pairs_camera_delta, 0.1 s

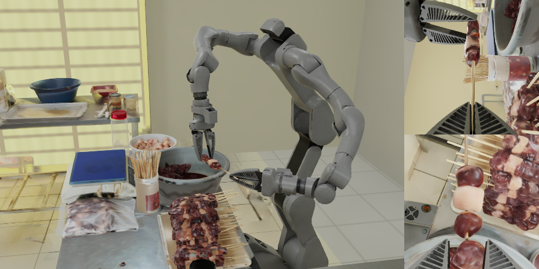R 14 90 1715, 8 98 18, -87 16 -46, 42. L 116 155 1557, -94 -11 33, 1 94 34, 2. Camera 905, 0 -94 -34

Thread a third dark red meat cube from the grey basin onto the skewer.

R: position x=+0 y=-2 z=+5 rotation rx=-0.2 ry=-0.2 rz=-0.5 grip=+1 | L: grip=-2
